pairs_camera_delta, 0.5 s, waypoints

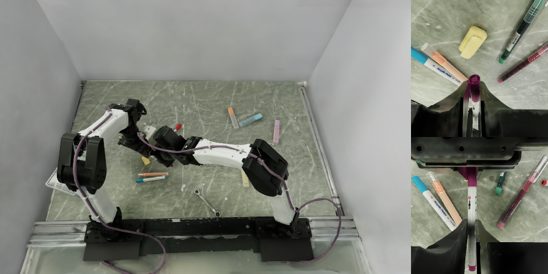R -177 85 972, -65 9 76, 45 -75 48, 9. L -239 65 997, -2 53 85, 45 -76 48, 12. Camera 968, 3 -52 -85

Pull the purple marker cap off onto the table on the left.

R: position x=+36 y=+8 z=-24 rotation rx=-4.4 ry=+6.5 rz=-4.1 grip=-9 | L: position x=-45 y=-44 z=-14 rotation rx=+4.1 ry=-5.9 rz=+2.5 grip=-12
